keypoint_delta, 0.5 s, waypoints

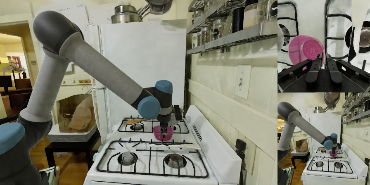R 119 377 669, 4 97 26, -11 26 -96, 9. Camera 429, -1 21 98, 100 4 0

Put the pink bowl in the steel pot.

R500501500500503493502499509
